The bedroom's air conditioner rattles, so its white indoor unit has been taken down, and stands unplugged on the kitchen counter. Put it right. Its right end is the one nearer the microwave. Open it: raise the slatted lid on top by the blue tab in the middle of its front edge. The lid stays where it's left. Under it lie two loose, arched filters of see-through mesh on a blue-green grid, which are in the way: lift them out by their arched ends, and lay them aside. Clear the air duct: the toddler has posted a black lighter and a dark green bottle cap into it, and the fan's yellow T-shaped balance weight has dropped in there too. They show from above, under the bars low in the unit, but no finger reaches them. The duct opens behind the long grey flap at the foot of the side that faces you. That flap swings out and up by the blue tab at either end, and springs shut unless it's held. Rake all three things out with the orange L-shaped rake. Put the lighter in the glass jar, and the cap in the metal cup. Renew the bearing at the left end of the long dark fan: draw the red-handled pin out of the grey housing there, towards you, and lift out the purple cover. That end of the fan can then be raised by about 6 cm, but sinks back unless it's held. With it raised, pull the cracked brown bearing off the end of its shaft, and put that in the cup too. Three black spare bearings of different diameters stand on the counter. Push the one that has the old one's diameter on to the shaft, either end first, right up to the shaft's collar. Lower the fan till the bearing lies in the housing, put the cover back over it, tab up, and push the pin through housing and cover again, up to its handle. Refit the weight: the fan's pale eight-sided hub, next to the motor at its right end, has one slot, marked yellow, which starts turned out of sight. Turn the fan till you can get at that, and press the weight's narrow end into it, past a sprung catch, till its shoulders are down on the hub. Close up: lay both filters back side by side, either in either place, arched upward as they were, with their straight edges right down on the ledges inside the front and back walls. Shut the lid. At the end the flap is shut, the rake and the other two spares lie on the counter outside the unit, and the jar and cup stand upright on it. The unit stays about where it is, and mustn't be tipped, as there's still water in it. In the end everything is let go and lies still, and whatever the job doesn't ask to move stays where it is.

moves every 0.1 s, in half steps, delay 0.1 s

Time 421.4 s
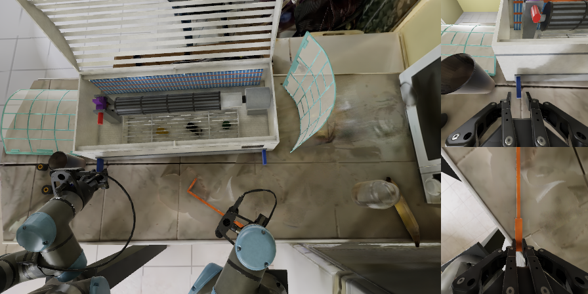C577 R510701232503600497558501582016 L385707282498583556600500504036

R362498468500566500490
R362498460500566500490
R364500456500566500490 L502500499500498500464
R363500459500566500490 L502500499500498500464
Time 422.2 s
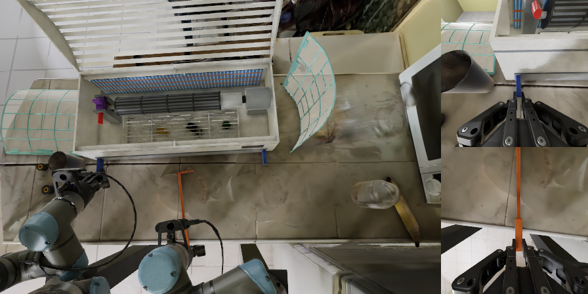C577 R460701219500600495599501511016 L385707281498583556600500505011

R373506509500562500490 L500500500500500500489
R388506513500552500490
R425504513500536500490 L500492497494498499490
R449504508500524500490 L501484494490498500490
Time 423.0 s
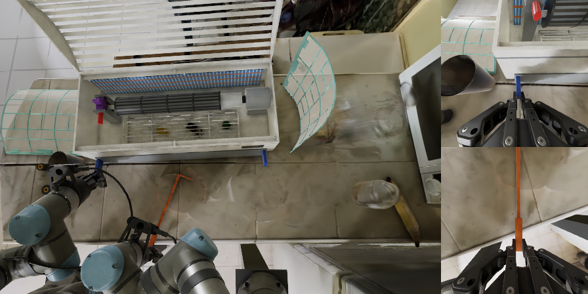C577 R433703221498600496594500467016 L385703280498588548600500504011

L498470501483500500490
L500470503484500499490
L499472508483500500490
L500472510483500500490
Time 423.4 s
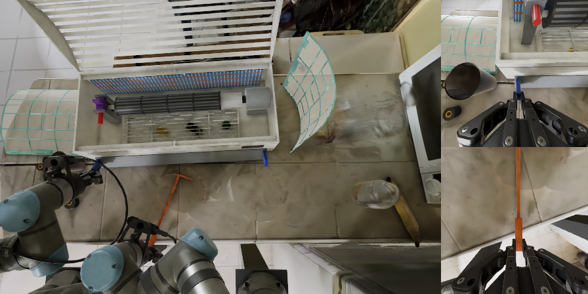C577 R433702221498600496594500467016 L385698280499593538600500504011

L499472516483498500490
L499470518484500499490
L499476518484500499490
L499480518486500501490
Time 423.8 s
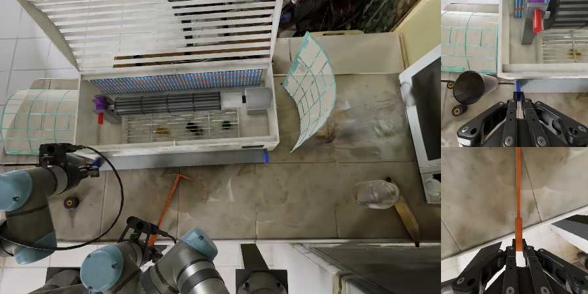C577 R433702221498600496594500467016 L385694282499596528600500505011

L498490511491498502490
L499494506
hold
hold
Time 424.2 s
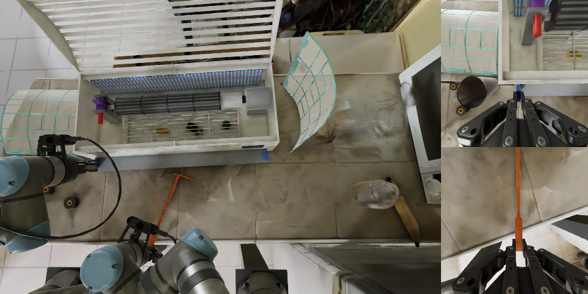C577 R433702221498600496594500467016 L385692284499598522600500505011

R487502502498490501490
R474504505498478501490
R449504512498458501490
R440504519500444500490
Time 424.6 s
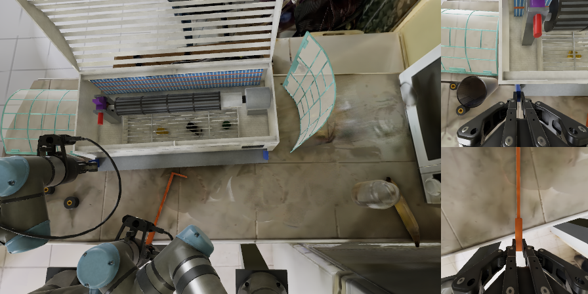C577 R430703222498600495597501475016 L385692284499598522600500505011

R443502537500448500490
R460502550500460500490
R479502563500480500490
R490502567500492500490
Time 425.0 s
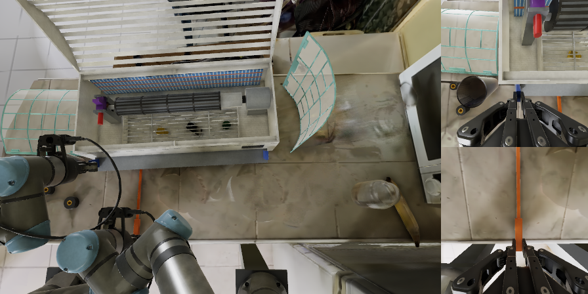C577 R421703229499600495600501504016 L385692284499598522600500505011

R497504584
R497506597
R498508608
R497508607503500500490
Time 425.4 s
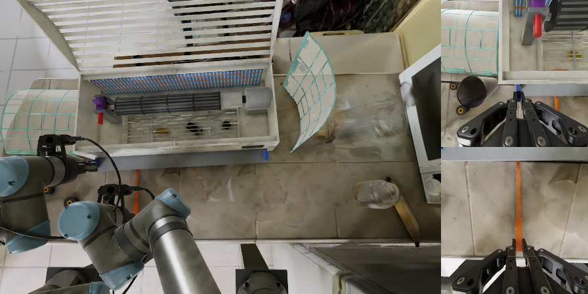C577 R420704244500600495600501506016 L385692284499598522600500505011

R498508598
R497508587
R514506557
R533504531
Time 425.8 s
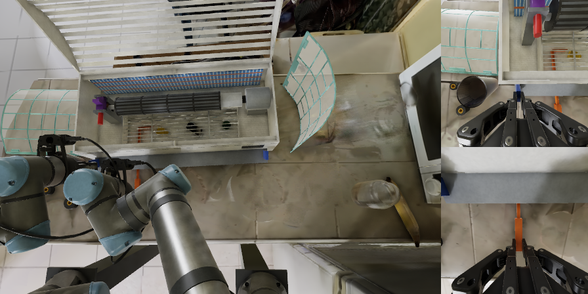C577 R419705262499600496600501506016 L385692284499598522600500505011

R553502508500502500490
R561498505
R549498489
R531500477
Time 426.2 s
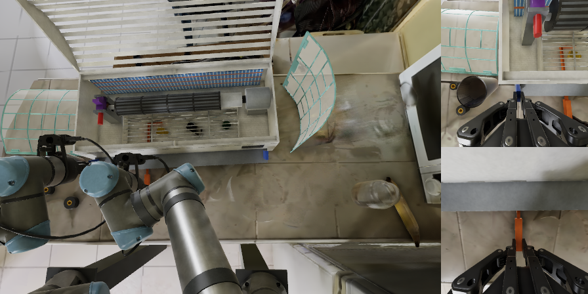C577 R428706264499600496600501505016 L385692284499598522600500505011

R512500446
R507498425
R504496408500502500490
R504496408
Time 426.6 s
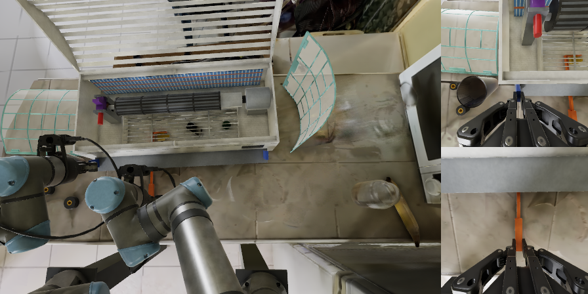C577 R431706256499600496600501505016 L385692284499598522600500505011

R503496406
R503496406498500501490
R504498410
R503498413
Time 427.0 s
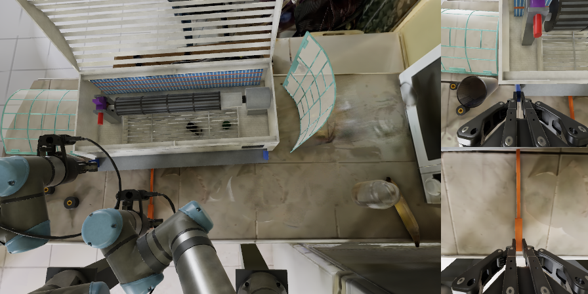C577 R432705237499600496600501504016 L385692284499598522600500505011

R503500420
R501500424
R502502429
R501502427
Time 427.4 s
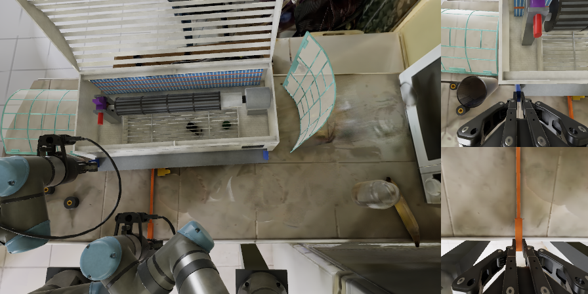C577 R432705223499600496600501504016 L385692284499598522600500505011

R503502440
R502502452
R501502474
R499500488
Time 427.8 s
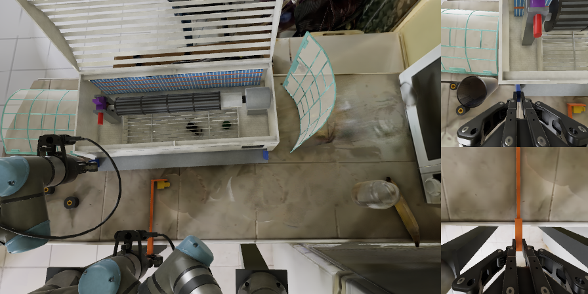C577 R433705212499600496600501504016 L385692284499598522600500505011

hold
hold
R499496516
R500494530
R508488554497500500490
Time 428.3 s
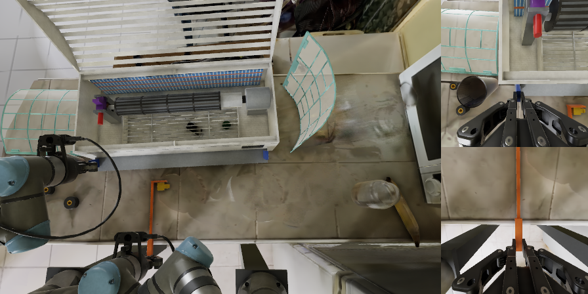C577 R433705212499600496600501504016 L385692284499598522600500505011

R517488564
R544490560
R565496544
R567500540
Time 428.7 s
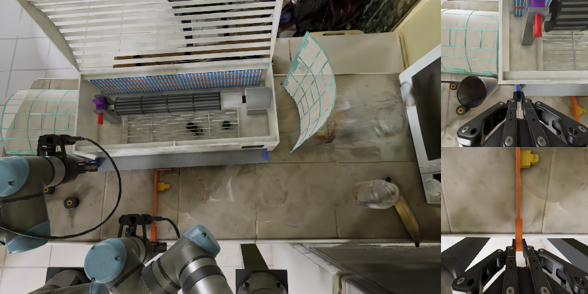C577 R437703223499600494600501504016 L385692284499598522600500505011

R551502549
R526502558
R510502564
R498502581
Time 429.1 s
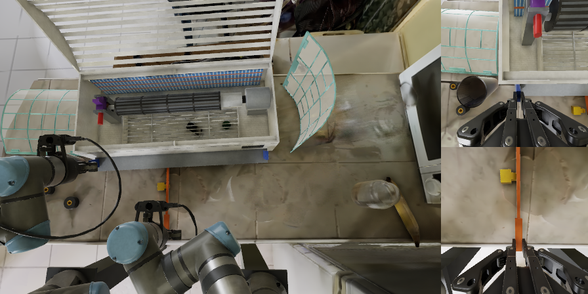C577 R445703233499600494600501504016 L385692284499598522600500505011

R496504595
R497504607503500500490
R497504607
R497504604
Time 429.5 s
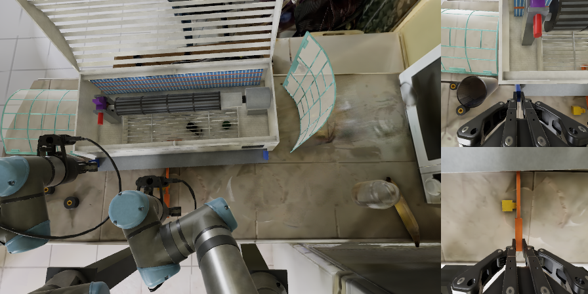C577 R445704247499600495600501504016 L385692284499598522600500505011

R496504600
R506504572502500499490
R517504550
R540502520
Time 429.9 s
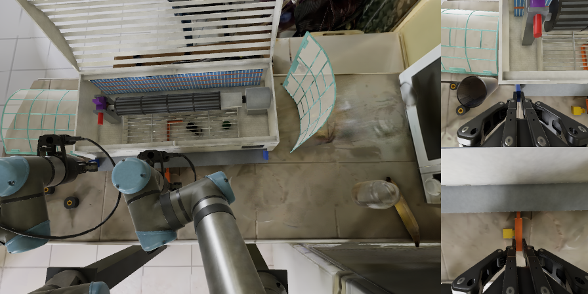C577 R445704266499600496600501504016 L385692284499598522600500505011

R556500511
R562500499
R553502498
R534506475
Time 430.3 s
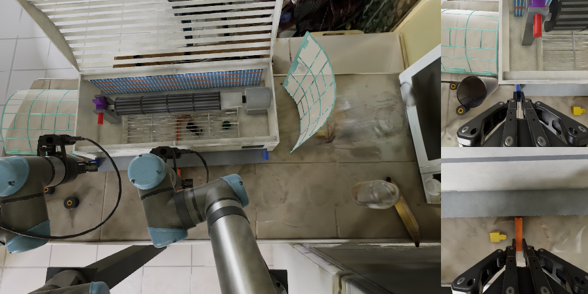C577 R454705268500600496600501504016 L385692284499598522600500505011

R516508454
R505506426
R504500415
R504496408
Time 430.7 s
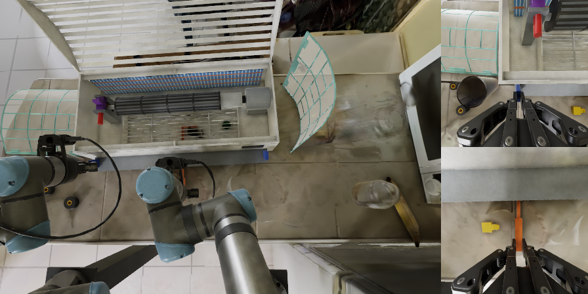C577 R457706261500600496600500504016 L385692284499598522600500505011

R504496408498500501490
R503498406
R504498408
R504498410
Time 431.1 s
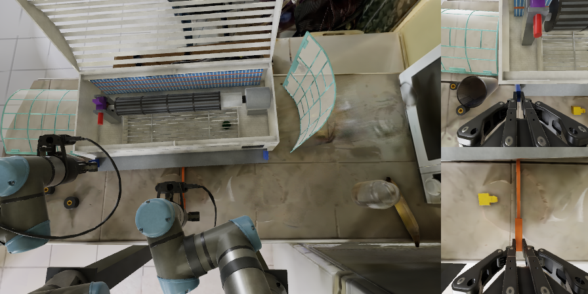C577 R458705242499600496600501504016 L385692284499598522600500505011

R504498415497500500490
R502500422
R503502426
R502504429
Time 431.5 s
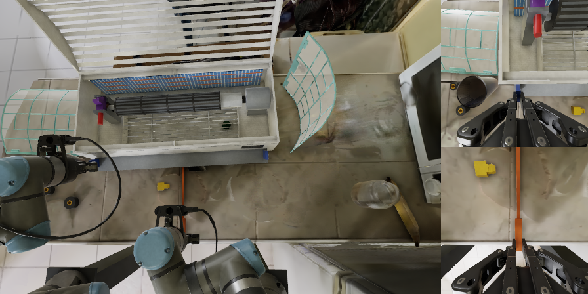C577 R459705227500600494600501504016 L385692284499598522600500505011

R504504428
R502502439
R502502452
R501502474
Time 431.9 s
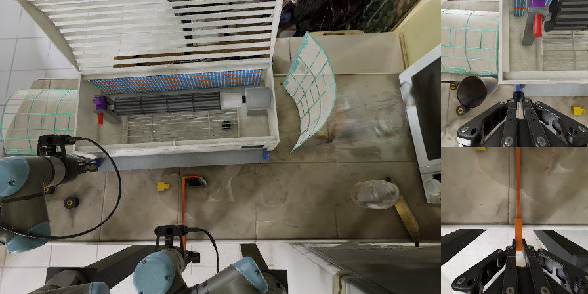C577 R459705215500600495600501504016 L385692284499598522600500505011

R502502489
hold
hold
R499498513
R499494528
